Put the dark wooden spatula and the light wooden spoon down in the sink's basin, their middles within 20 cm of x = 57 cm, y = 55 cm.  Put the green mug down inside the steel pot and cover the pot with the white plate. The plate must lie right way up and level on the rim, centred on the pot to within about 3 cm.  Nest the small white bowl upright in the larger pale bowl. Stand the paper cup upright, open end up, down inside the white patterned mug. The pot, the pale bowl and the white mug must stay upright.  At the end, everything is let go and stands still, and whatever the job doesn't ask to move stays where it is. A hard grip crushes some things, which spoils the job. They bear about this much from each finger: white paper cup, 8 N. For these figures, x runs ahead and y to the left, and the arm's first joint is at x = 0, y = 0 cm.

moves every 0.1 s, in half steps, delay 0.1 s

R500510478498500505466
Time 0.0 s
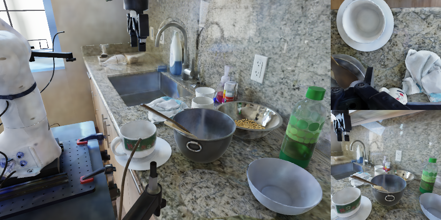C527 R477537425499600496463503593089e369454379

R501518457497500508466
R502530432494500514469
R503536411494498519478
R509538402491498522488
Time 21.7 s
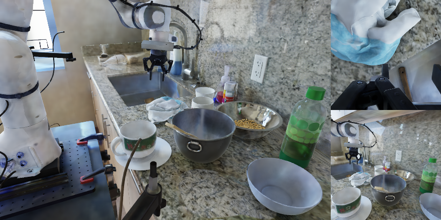C527 R490585494493599492401494516056e427461420

R509472418495514507500
R509472418495514507500
R511470419495514507500
R513472418495512507500
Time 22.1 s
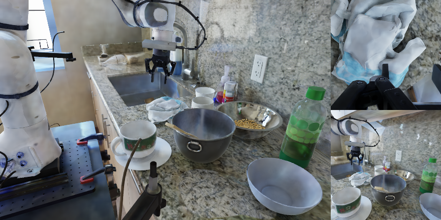C527 R492583480491599488403494524056e424458415

R513472418495512507500
R515472417494512505500
R517472416494510505500
R519472417494510505500
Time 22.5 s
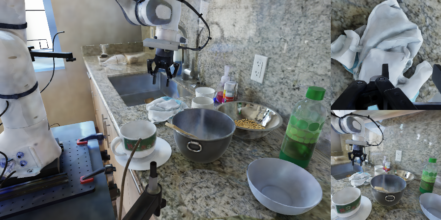C527 R494581468488598485405493531056e422456411

R521470416494508505500
R521470416493508504500
R521472416493508504500
R521472416493508504500
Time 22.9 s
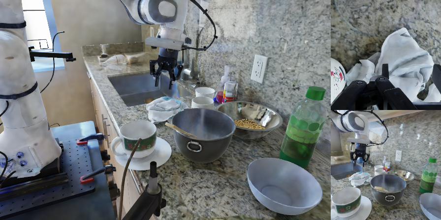C527 R497578452485597481408493539056e420454407

R521472416494508505500
R523472415494510505500
R524472417494510505500
R524472417494510505500
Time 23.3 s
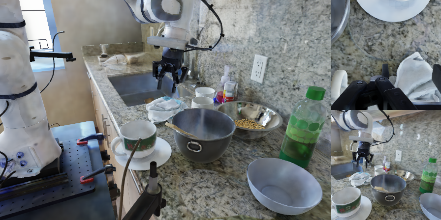C527 R500576437482596477411494545056e419453403

R524472417494508505500
R526472416493508504500
R526472416493508504500
R526470418493508504500
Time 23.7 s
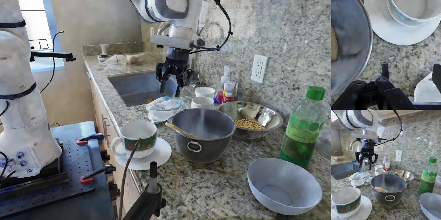C527 R503574423479594474414495551056e419453401

R526470418494510505500
R528470417494510505500
R531470418494510505500
R535468418494508505500
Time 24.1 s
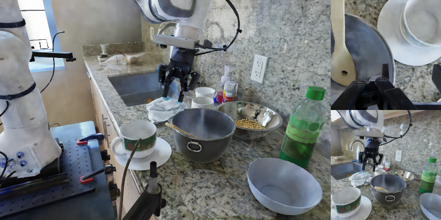C527 R504572409476593471418497557056e419453398

R536468420494508505500
R538468419494510505500
R539472421494510505500
R541474429494508505500
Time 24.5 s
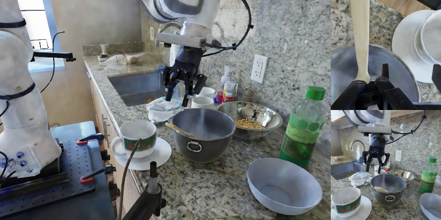C527 R506570397473591469421498561056e420453396

R538480446496506504500
R537484457496504504500
R534486465496502504500
R534488470496502504500
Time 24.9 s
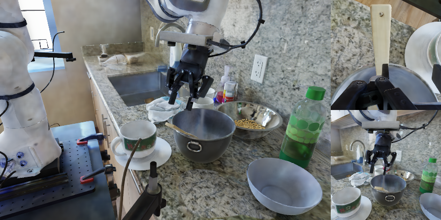C527 R508567385471590467425500566056e421453395

R532488475
R532488480
R530488485500500504500
R529488486
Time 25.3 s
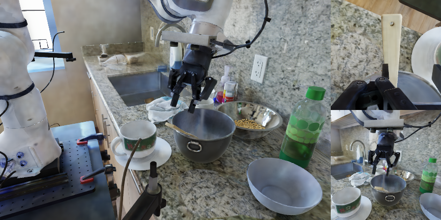C527 R509567381471589466426501567056e422453394

R529488486498500505500
R529488486
R530488488
R530490492
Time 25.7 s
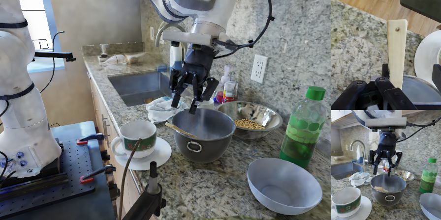C527 R510566378470589466427501568056e422453394

R527490496
R526492498
R525492501
R525492501
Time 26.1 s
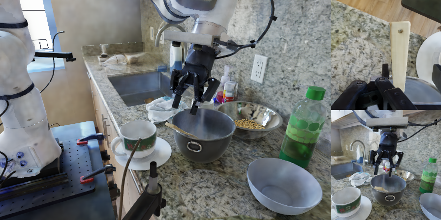C527 R510566377469589465427501568056e423454394

R525490501
R525492501
R520494504
R514496506
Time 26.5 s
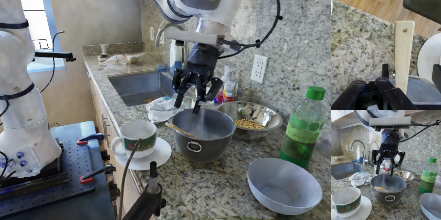C527 R512565377468588465426500567056e425454394

R505498506
R499498507
R497498508
R495498507
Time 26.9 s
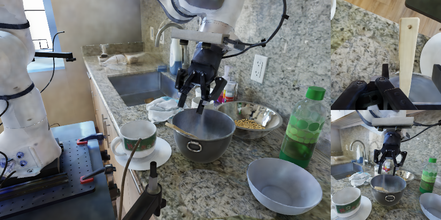C527 R514565377468588464426500567056e426455395

R496498504
R495498503
R496498502
R496498500
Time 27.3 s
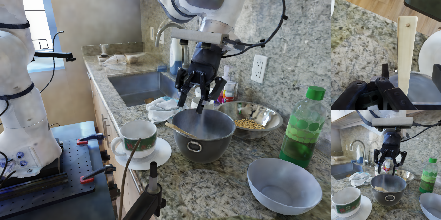C527 R514565377468588465426500567056e426455395

R496498500
R496498500
R496498500
R496498500
R496500500
R496502500
R496502500
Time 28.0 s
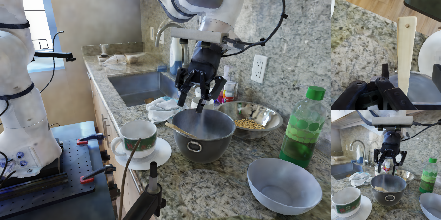C527 R514565377468588465426500567056e426455395

hold
hold
hold
hold
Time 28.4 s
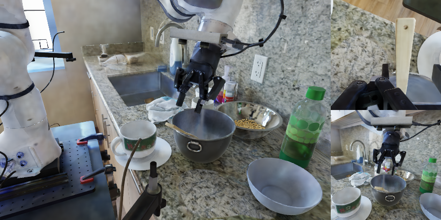C527 R513565377468588465426499567056e426455395

hold
R496520493
R488538486499496498500
R483558479499492498500
R480568472499490498500
R480566469499490498500
R484562468499492498500
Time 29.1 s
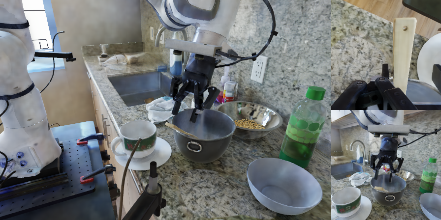C527 R509572376468588465425499566056e425455394

R492550470496494497500
R497540472496496497500
R504528476
R510518479
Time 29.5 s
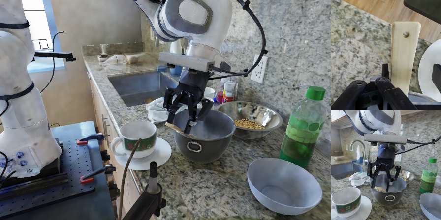C527 R506579374469588465424498565056e426455394

R514512482496498497460
R514510484496498497460
R514510484496498497460
R514510484496498497460
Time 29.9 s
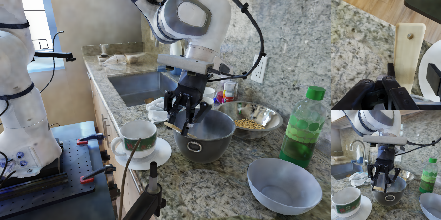C527 R506579373469588465424499564043e426455394

R512510488497498499466
R507508492498498501474
R505506497498500501474
R506506499500500500474
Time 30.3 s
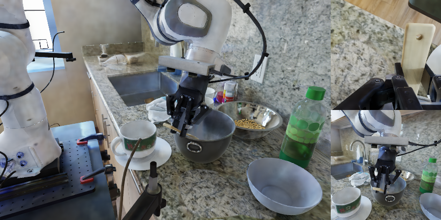C527 R507580371470588464423500564026e426455394

R505504502
R506504504
R506504504
R504504503
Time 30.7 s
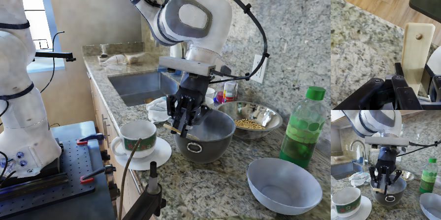C527 R507580371470588464423500564026e426455394

R497482499504500498490
R493460495506500495490
R487434495513500489490
R480412496522500485490
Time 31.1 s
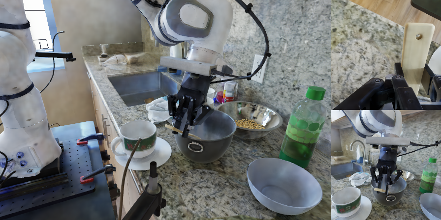C527 R508580371471588464423501564026e427455394

R472404507531500478490
R463406520540500472490
R457418530540500469490
R453430536540498469490
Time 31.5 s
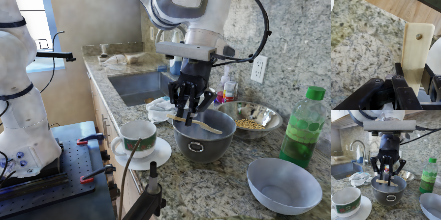C527 R510569370480595474423501564026e416452390

R455448536534498474490
R458460532531498480490
R465474524522498487490
R471484519516496492490
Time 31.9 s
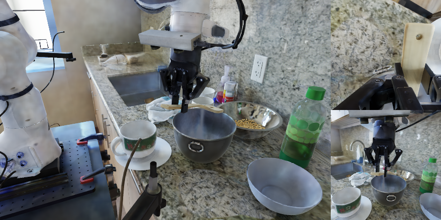C527 R507563373491599487424502565026e403449387

R476490514511496495490
R478492513510498497490
R479492512508498498490
R479490512508498498490
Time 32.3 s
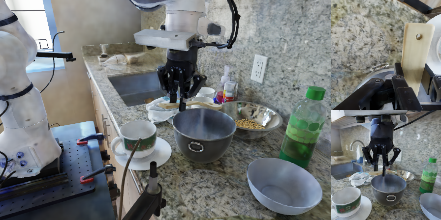C527 R506562374494599490423502564026e400449386

R482490509506498499490
R486490507
R490494507
R495498507
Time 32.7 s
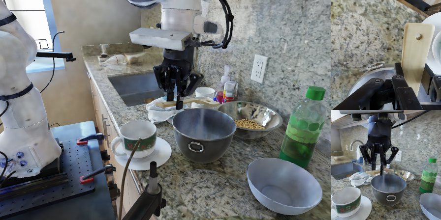C527 R504561375495600493423501564026e397449385

R498500505
hold
hold
hold
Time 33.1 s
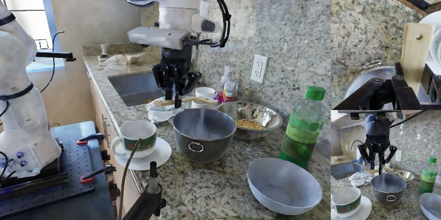C527 R504561376495600494423500563026e396449385

hold
hold
R504502498
R505500497
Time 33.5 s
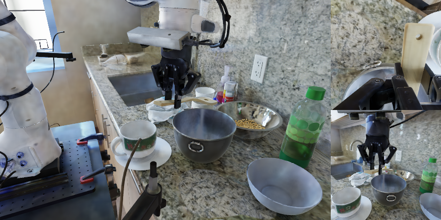C527 R503561376495600494423500563026e396449385

R505500497
R505500497
R504500498
hold
hold
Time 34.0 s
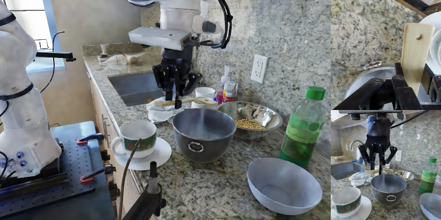C527 R504561376494600493423500563026e396449385

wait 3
R494504523502498499490
R489508546502494499490
R483514573504490498490
R475518590504488498490
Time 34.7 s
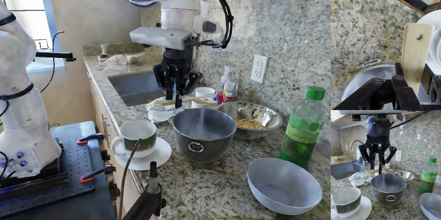C527 R504561378494600493422499562026e397449385

R471520599505486497490
R470520597506486495490
R470518597505486493490
R471518595507486492490
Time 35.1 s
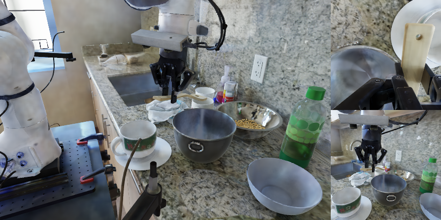C527 R501564392492600495418497557026e397449386

R471516595507486492490
R471518595507486492490
R472518592507486492490
R473518594507486492490
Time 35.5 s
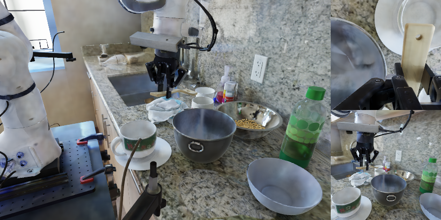C527 R497567407493600496414496550026e396449387

R472518592507486492490
R473520594507486492490
R474520593507488492490
R474522593505488493490
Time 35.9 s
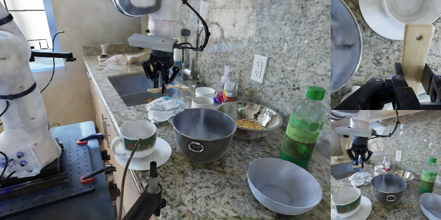C527 R494569421494600499410495544026e396449388

R476524592505488493490
R478526591506486495490
R481528592506486495490
R481528592506486495490
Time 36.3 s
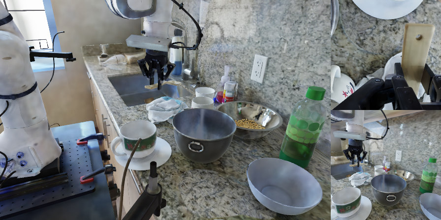C527 R490571435495600500407495537026e397449390

R482528591506486495490
R483526593506488495490
R486524594506488495490
R489524595506488495490
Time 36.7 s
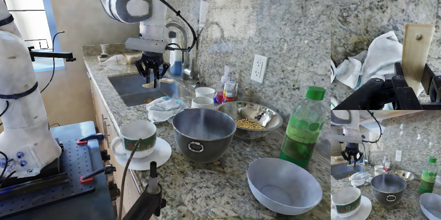C527 R486574448496600502405495530026e400449393

R490524597506486495490
R490524597506486495490
R489524599505486497490
R489524599505488497490
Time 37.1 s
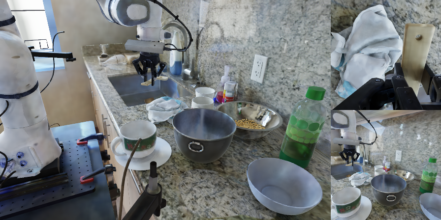C527 R482577462496600504403495523026e404449398

R489524599507488496490
R490524601507488496490
R489524599507488496490
R489524599507486496490
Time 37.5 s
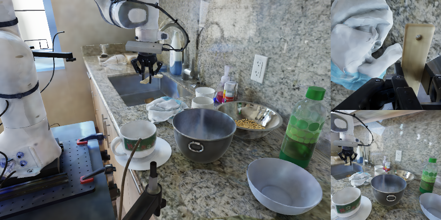C527 R479580476496600506401495516026e408451404

R490524601507486496490
R490524601507486496490
R490526601507488496490
R490528601507488496490
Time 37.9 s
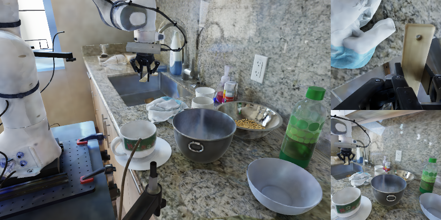C527 R476582490496600507400495508026e413453410

R491532598507486496490
R492538597507486496490
R493546595509486496490
R494552592508484494490
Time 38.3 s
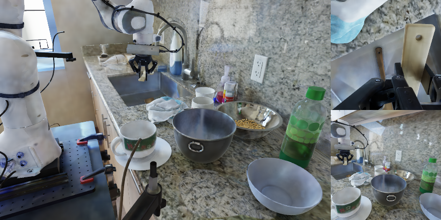C527 R473585502495599509400495503026e417456416

R496560587508484494490
R496566582506482495490
R498574577506482495490
R500578573508480494490
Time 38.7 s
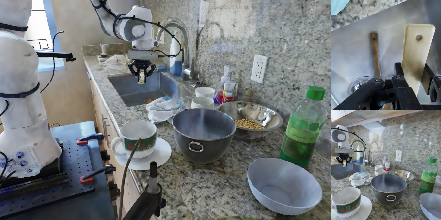C527 R469594515494599512400495495026e423462425

R501584566508480494490
R503588561509480496490
R502590555509480496490
R505592551509480496490
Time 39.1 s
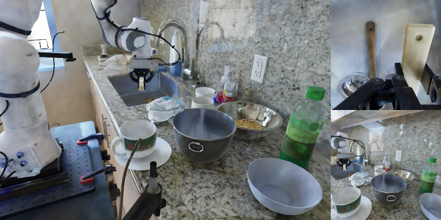C527 R468606524494599513401495488026e429469434

R504592549508480494490
R502592548508480494490
R502592548509480496490
R502592550511480495490
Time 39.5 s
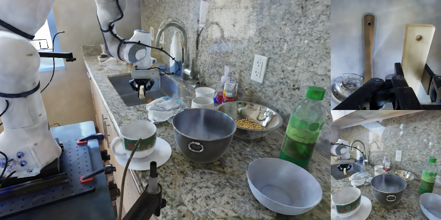C527 R467620529493599514402496481026e434479441

R504592549511480495490
R504594549511480495490
R504588545509482496490
R504582540509486496490
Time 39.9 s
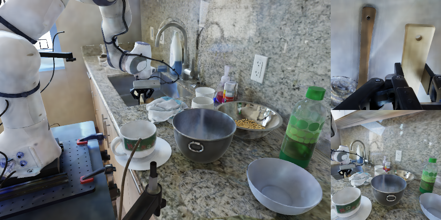C527 R466634534492598516404497474026e438489447

R506574535509488496490
R508564530509490496490
R510544524506492495490
R510536520506494495490
